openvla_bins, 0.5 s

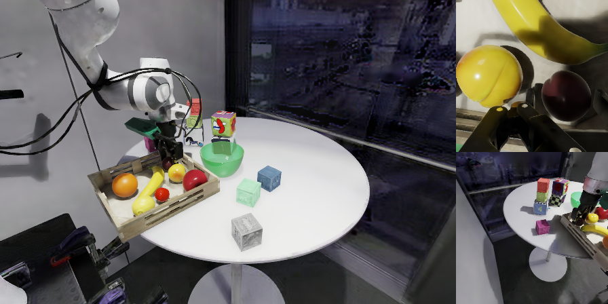R -206 38 824, 1 88 47, -76 -30 58, 66. Camera 459, -1 -88 -48

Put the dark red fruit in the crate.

127 96 111 128 128 128 191
